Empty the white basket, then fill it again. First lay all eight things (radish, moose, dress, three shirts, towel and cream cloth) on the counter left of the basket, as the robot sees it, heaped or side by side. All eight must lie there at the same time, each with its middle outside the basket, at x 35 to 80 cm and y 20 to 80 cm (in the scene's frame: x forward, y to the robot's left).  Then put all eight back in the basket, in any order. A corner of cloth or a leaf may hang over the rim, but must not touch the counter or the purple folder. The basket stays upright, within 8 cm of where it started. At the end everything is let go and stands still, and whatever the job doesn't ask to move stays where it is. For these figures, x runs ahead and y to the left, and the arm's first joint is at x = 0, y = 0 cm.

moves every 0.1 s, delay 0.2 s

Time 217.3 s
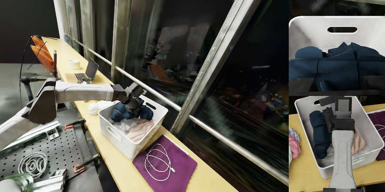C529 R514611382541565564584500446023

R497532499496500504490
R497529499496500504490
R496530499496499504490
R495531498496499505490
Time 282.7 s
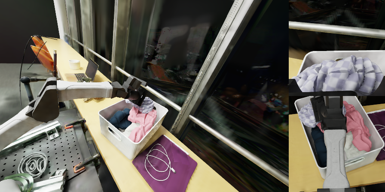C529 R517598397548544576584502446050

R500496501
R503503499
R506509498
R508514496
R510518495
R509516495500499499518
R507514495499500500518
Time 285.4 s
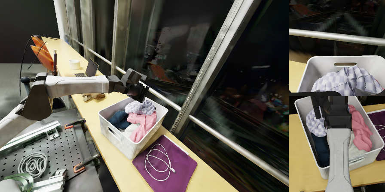C529 R515586393550542576584501445068

R458483507495504505500
R459489504494505506500
R456489502493507506500
R463482500496506504500
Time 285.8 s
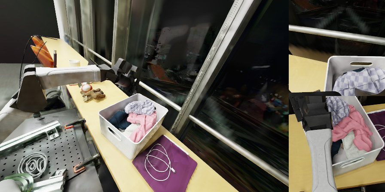C529 R500583401546548575585500447068

R458480505497505502500
R455480507498505502500
R453483507498506502500
R462481505500505501500
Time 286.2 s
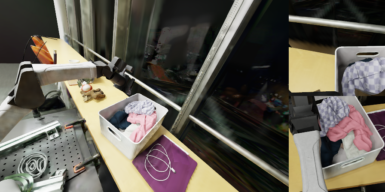C529 R490586403546556568583500444068

R462483505500505501500
R462484505500506501500
R458485506500507502500
R467482503501506501500
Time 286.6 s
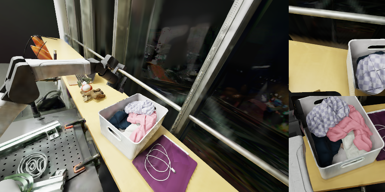C529 R478589408545561565582499443068

R463482505501505501500
R461483506501505502500
R456486507500506502500
R465484503501506501500
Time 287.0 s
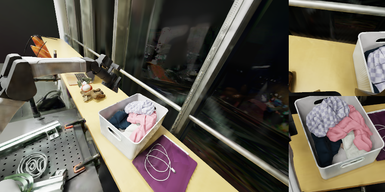C529 R468593411546565561580499441068

R462486504500505502500
R462487504500506502500
R458488506500506503500
R470486503501506502500
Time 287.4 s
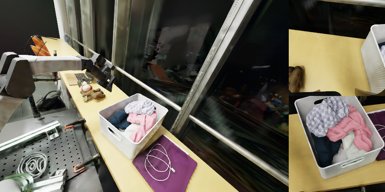C529 R457596415545568557580499439068

R466488507500505502500
R464490509500506502500
R460495513500506503500
R467499509499506503500
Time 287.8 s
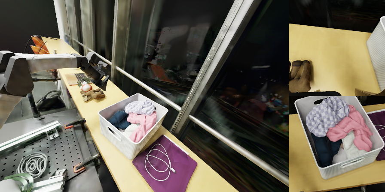C529 R446596417545571554578499437068

R465504508498505503500
R464505508498506503500
R460504510499506502500
R471499508500506501500
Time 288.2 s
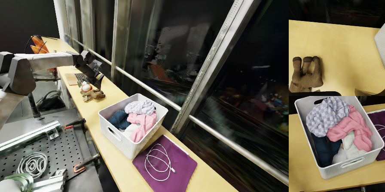C529 R435599421544573552577499436068

R466499509501506501500
R465499510502506500500
R460501512503506499500
R469499508503506499500
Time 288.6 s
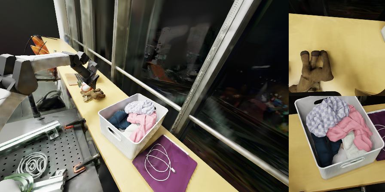C529 R425603425545575549575498434068

R466500510505505498500
R468498511506506497500
R468499512507506497500
R473500513507506497500
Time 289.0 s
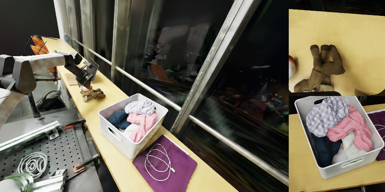C529 R414606428546575548574497433068

R481500510506505498500
R484499509505505498500
R486497509506504498500
R486496509506504497500
